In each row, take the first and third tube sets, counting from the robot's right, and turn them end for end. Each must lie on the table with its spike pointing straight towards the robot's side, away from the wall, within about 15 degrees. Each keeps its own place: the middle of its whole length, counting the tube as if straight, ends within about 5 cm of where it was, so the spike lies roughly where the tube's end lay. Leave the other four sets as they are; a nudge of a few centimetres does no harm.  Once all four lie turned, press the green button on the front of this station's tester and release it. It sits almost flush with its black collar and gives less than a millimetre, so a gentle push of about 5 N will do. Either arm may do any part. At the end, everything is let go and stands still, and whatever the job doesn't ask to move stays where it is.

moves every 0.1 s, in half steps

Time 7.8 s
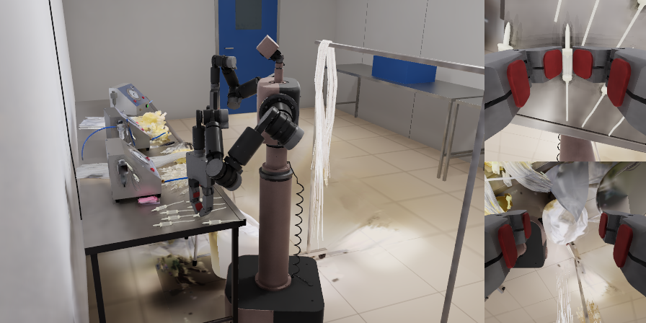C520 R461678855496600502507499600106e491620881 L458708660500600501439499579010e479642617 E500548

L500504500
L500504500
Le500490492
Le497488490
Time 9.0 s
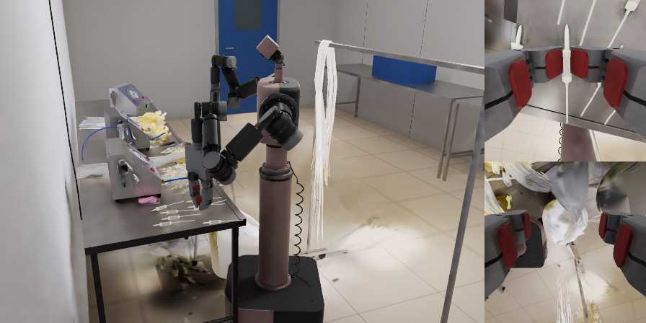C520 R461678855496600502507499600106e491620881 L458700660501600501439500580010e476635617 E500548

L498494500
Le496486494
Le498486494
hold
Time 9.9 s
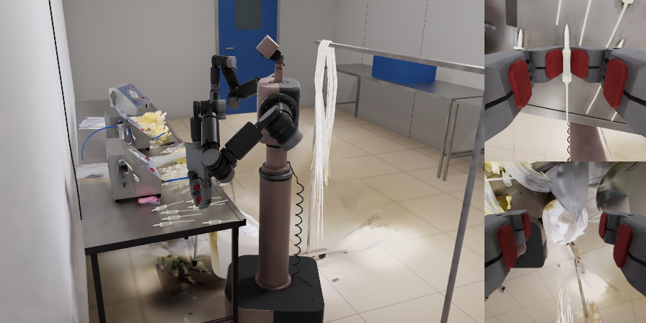C520 R461678855496600502507499600106e491620881 L459699660503600499452502588009e475633617 E500548

L512500507502576496500
L517500509504594496500
L519500511504606494500
L519500511504608494500
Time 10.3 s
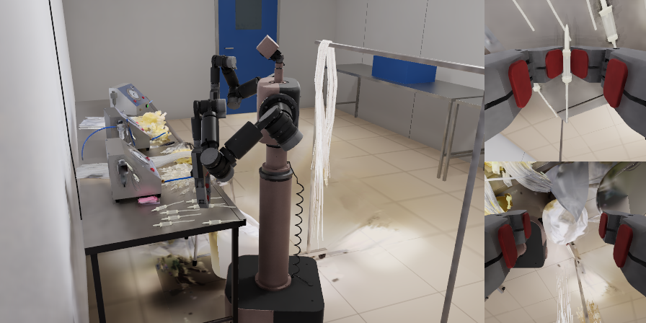C520 R461678854496600502507499600106e491620881 L462699662505600499515500599009e474632619 E500548

L521500513506608494500
L521500513508608494500
L519500511508608492500
L519500511508608492500
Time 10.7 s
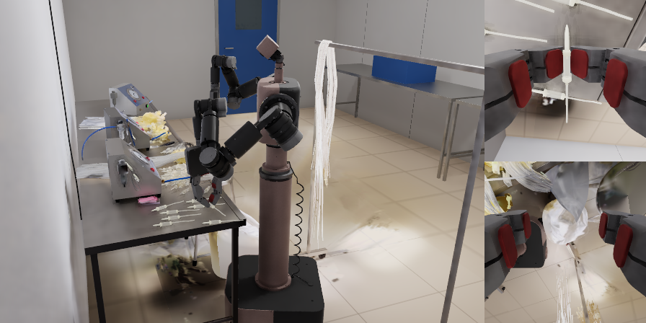C520 R461678854496600502507499600106e491620881 L467699664509600497584494553009e473633622 E500548

L519500513510608493500
L521500513510606493500
L521500513510608491500
L521500513511608489500
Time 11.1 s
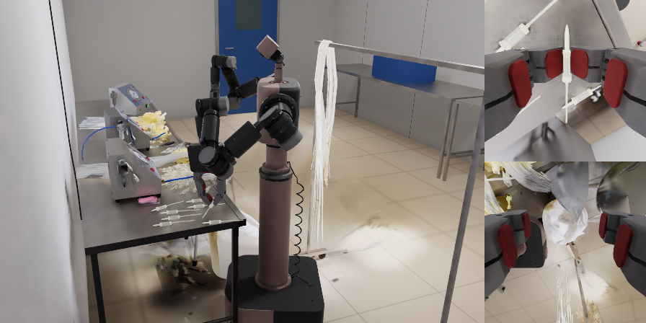C520 R461678854496600502507499600106e491620881 L471699667511599496591488460009e472634628 E500548

L521500513511608489500
L519504511512594493500
L517506509510584493500
L512514505506558496500
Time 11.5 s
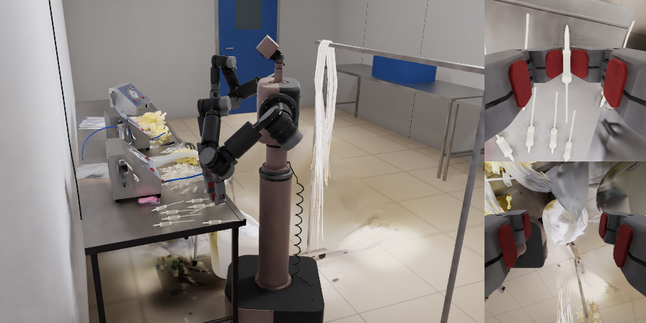C520 R461678854496600502507499600106e491620881 L475700669513599494544489411009e472637631 E500548

L506522506506532500500
L504524502504514502500
L504526500
L502522498500500502500
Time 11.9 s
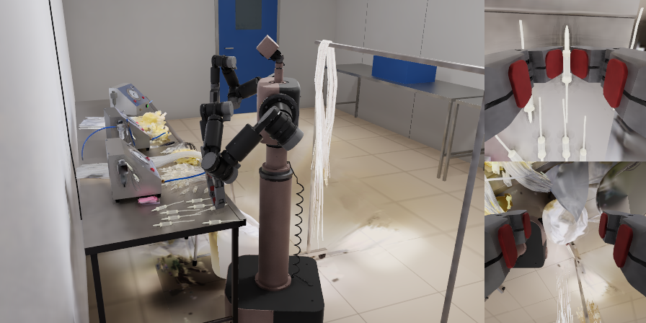C520 R461678855496600502507499600106e491620881 L476705670512599495535491407009e474641631 E500548

L502518498
L502510500500500500522
L502500500500500500522
L500492500500500500506
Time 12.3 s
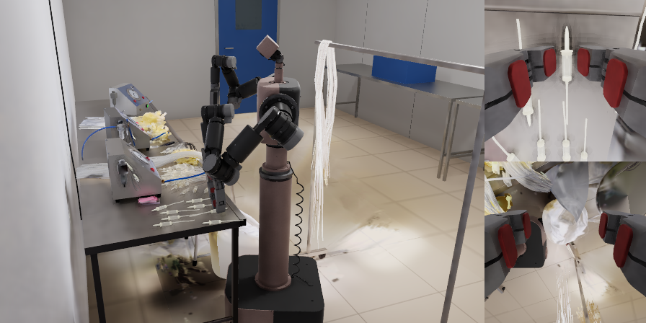C520 R461678855496600502507499600106e491620881 L476706670511599495534492406031e474642631 E500548

L500486500e496496508
L498472500500500496500e489482513
L500462502498500494500
L492456506496486498540
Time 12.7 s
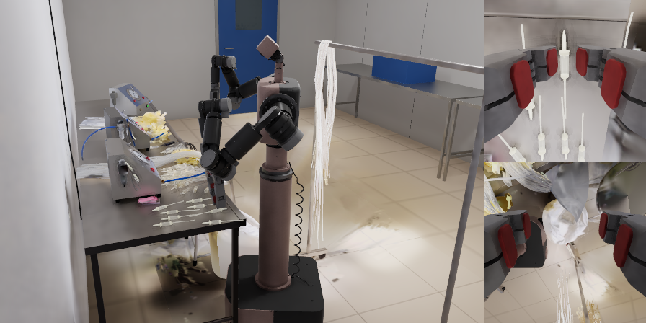C520 R461678854496600502507499600106e491620881 L476701670514599494534490406031e472639633 E500548

L487454513494472500540
L475464523494442508540
L466478534493416516538e488466507
L462490538495402516520
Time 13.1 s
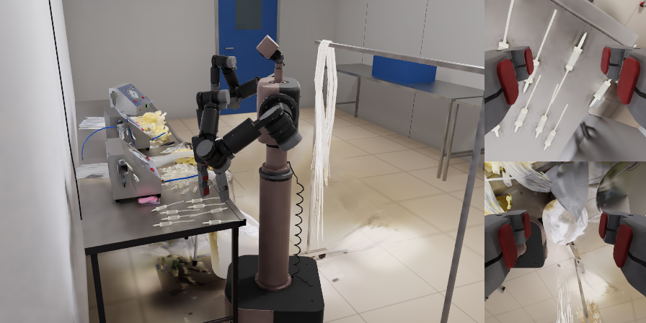C520 R461678854496600502507499600106e491620881 L470694675510599495578489438104e469630636 E500548

L458498540497392518500
L458500540499390516500
L460500540501390514500e502512530
L460500540500390508500e502514544
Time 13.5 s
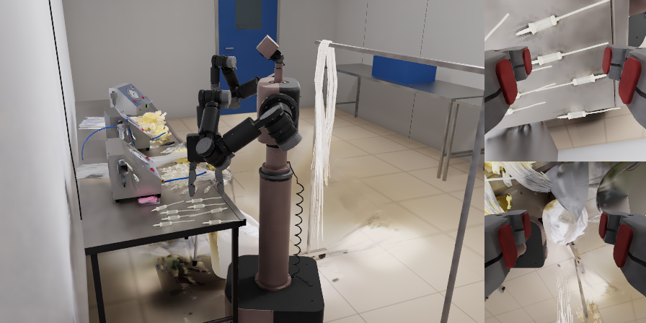C520 R461678854496600502507499600106e491620881 L462693683501600499600499509106e468629640 E500548

L462502546500390502500
L464502542500390500500
L464500538500390502500
L475500525498390502500
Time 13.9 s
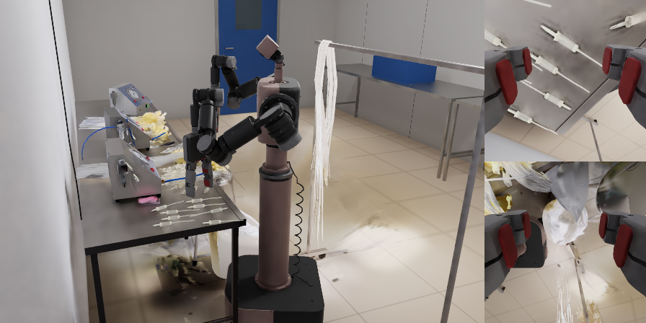C520 R461678854496600502507499600106e491620881 L454694691501600499558500582106e468629648 E500548

L487500515500390500500e510516538
L494500508500400500500e512522531
L500502506500408500500
L500502502500436500500
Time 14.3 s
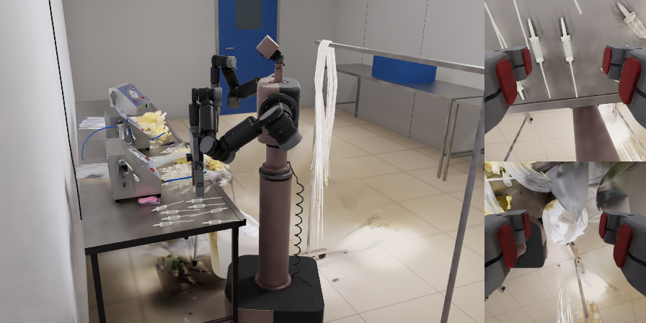C520 R461678854496600502507499600106e491620881 L452694694501600500477500597106e470632655 E500548

L502500502500464500500
L500500502500482500500
hold
hold
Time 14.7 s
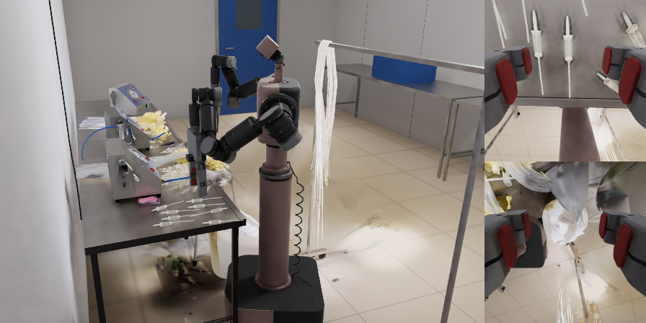C520 R461678854496600502507499600106e491620881 L452694694501600500465501594106e471633656 E500548

hold
L492504498502498502460
L486508497502498504460
L484514495500498502466
L484516495500496500472
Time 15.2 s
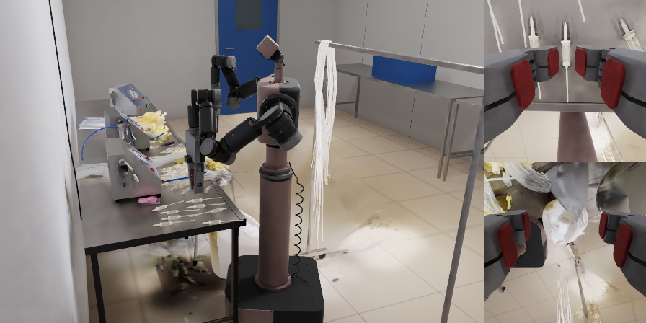C520 R461678854496600502507499600106e491620881 L450695693499600501464499593031e471634655 E500548

L488526495500496500505
L492536496
L498536498
L500534498
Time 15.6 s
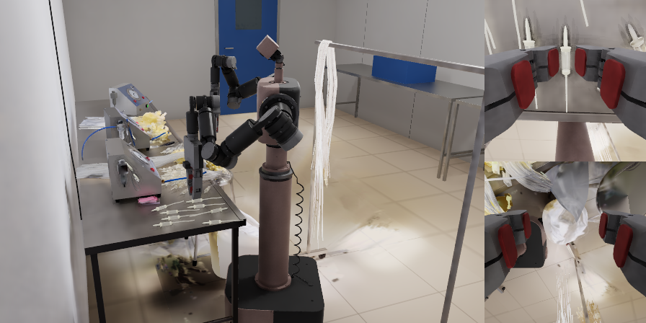C520 R461678854496600502507499600106e491620881 L448702693499600501463499593031e472638652 E500548

L500528498500500500505
L500524498
L500518500
L500512500
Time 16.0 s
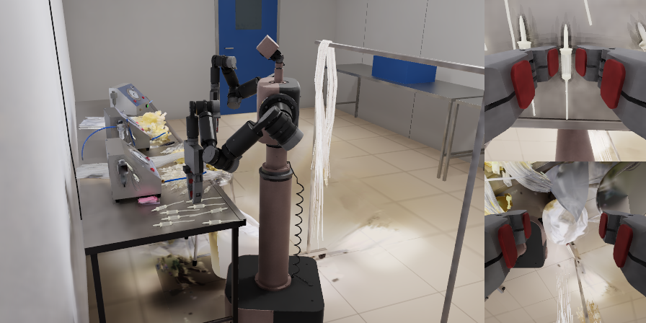C520 R461678854496600502507499600106e491620881 L448706693499600501463499593030e473640651 E500548

L500508500500500500480
L500508500500500500483
L500506500
L500506498
